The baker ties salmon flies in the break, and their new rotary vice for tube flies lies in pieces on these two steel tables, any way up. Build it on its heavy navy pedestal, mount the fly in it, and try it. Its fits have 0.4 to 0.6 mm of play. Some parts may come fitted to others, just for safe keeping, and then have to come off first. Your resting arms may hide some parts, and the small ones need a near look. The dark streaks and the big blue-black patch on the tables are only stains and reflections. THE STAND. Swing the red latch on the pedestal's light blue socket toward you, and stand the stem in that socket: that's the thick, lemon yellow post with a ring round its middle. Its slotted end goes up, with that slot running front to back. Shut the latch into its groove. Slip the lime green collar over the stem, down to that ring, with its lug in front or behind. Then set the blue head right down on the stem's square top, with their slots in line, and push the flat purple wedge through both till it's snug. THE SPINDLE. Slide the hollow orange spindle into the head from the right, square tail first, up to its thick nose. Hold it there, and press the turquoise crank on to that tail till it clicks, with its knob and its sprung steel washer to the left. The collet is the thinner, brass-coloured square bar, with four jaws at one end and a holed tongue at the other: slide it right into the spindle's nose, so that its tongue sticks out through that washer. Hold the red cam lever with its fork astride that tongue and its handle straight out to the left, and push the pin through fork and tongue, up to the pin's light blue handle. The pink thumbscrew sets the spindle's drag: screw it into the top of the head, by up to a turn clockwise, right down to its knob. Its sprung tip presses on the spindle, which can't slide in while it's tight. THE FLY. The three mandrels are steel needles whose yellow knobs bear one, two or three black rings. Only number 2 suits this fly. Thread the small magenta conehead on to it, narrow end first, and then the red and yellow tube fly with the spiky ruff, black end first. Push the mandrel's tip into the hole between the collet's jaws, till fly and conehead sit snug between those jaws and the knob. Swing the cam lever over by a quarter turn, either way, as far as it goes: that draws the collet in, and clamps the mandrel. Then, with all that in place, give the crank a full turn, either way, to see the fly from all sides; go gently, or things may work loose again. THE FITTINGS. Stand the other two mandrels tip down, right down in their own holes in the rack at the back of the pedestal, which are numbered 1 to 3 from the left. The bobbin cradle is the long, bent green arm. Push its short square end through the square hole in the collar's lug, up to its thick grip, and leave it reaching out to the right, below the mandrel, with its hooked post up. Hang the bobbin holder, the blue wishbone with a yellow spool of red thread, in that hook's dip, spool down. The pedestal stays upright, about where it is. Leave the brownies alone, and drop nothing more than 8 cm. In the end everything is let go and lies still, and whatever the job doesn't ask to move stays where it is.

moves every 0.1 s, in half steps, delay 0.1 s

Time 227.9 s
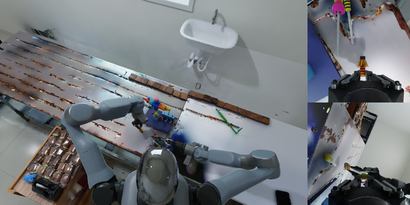C557 R510789369410508543477408468013e638726306 L480809391501600496420498441013e415687348

L500514500
L500512500
L500510502
L500510502
L500510502
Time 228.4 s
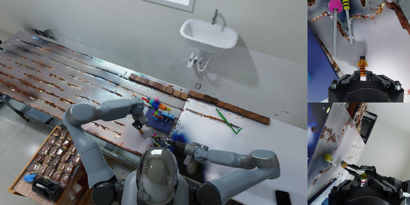C557 R510789369410508543477408468013e638726306 L480812391500600496419498441013e416689349

L500508500
hold
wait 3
L500502502502500500514
L500502502502500500512
L500500498500500500510
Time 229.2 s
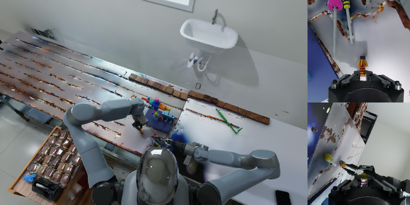C557 R510789369410508543477408468013e638726306 L480813391500600496419498441017e416689349

hold
hold
hold
hold
L500460500
L500418502
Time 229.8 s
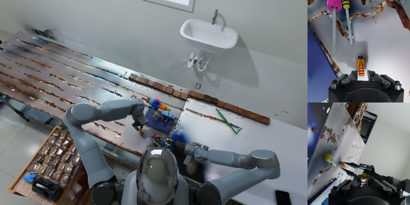C557 R510789369410508543477408468013e638726306 L480813391500600496420497441024e416689349

L503434510
L503478506
L498502498
hold
hold
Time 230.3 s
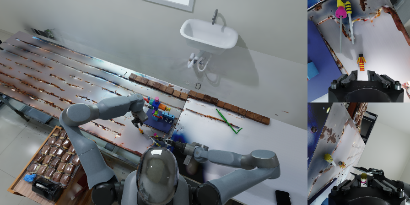C557 R510789369410508543477408468013e638726306 L480803392501600497420498441024e414685346

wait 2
L523464505491500491512
L548426510483500482512
L559412520487500480509
L554424513487500482500
L544448498490500483500
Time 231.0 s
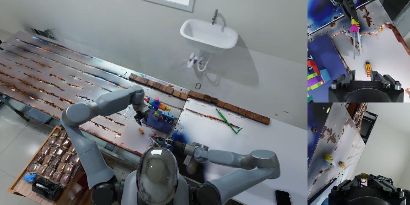C557 R510789369410508543477408468013e638726306 L491789391513598483419501442035e415684346

L537466491490498485500
L534482471488500488500e502494498
L536488465490500487500e501490496
L521494477495500493500
L517498477495500495500
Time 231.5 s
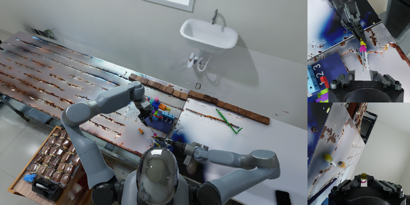C557 R510789369410508543477408468013e638726306 L499784385523594476420504441035e415684346

L518500473495500493500
L518500471495500493500
L515500476495500495500e501492496
L514500482e505490495
L510500486500500498500
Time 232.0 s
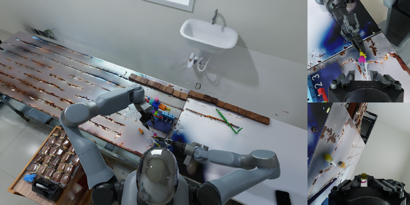C557 R510789369410508543477408468013e638726306 L503784378528592471420506441035e414684346

L511498490497500496500
L509498493
L507500493
L507500491499500496500
L507498491
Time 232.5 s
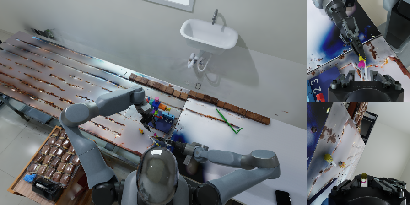C557 R510789369410508543477408468013e638726306 L504784376530591470420507441035e414684345

L505498495e506490497
L506498497e510488499
hold
hold
hold
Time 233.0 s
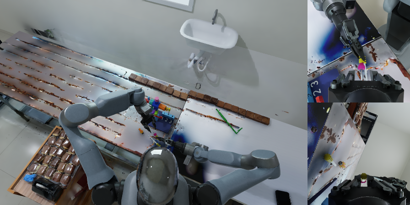C557 R510789369410508543477408468014e638726306 L505784375531590470420507440035e414683345

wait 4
L507516495
L513532490502500502500
L505528489
L503522492
L505524495
L505528491
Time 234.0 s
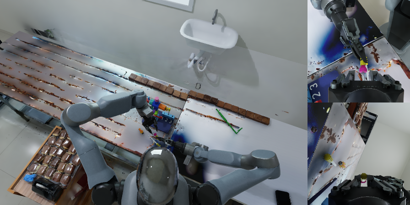C557 R510789369410508543477408468014e638726306 L507789374531591471420508441035e416684346

L503524494
L503520495
L502514498
L498506498500500502473
L498504500500500502473
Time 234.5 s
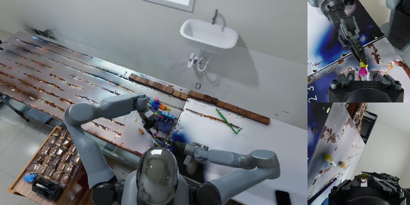C557 R510789369410508543477408468014e638726306 L509793372530591470420507441029e417685348

L498502500500500502480
L498502502500500500489
L496502503500500500489
L498502502500500500489
L497502505
L495502507
L493500509
L493500509
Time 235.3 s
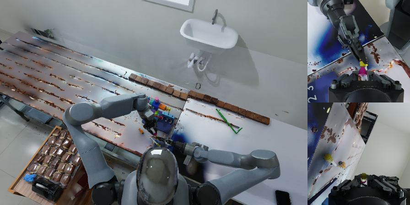C557 R510789369410508543477408468014e638726306 L508793373530591470420507441020e417685348

L493500509
L493500509
L495502507
L497502505
hold
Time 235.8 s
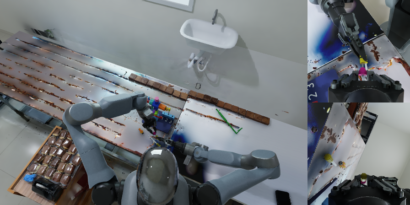C557 R510789369410508543477408468014e638726306 L507793374530591470420507441020e417686348

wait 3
L491500511
L486500518
L483500525
L483500523
L481498525
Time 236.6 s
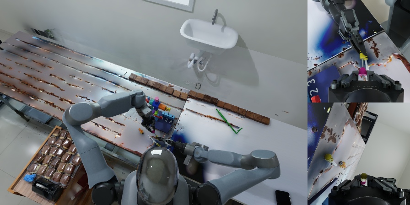C557 R510789369410508543477408468014e638726306 L505793377530591470420507441020e416686348

L481498525
L481500525
L483500523
L481500525
L481500525
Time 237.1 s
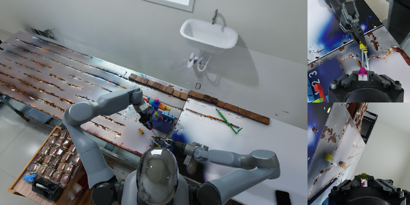C557 R510789369410508543477408468014e638726306 L500792383530591470420507441020e416688348

L481500525
L481500525
L483500523
L487500520
L488500516
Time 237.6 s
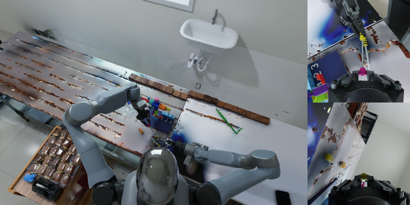C557 R510789369410508543477408468013e638726306 L497792388530591470420507441020e416689349

L493502509
L497500505e510490499
R502506502 L497498505e512488498
R502506502 L497494508
R502504502 L499494508
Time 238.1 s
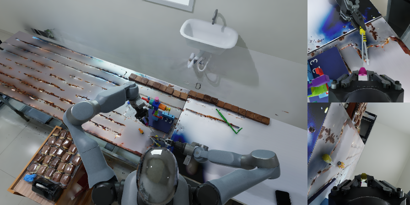C557 R510788368410507543477408468013e638726306 L494792391529591470420507441020e417688349

R502504502 L499494508
L501496504
L504498499
L506498497e508492499
L506498497e508492499
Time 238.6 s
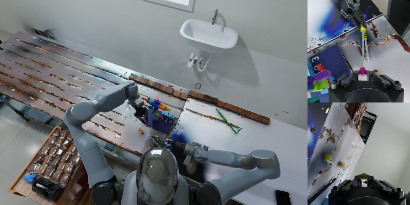C557 R510789368410508543477408468013e638726306 L493792392530591471420507441020e417688349

L502496500
L502496500
hold
hold
hold
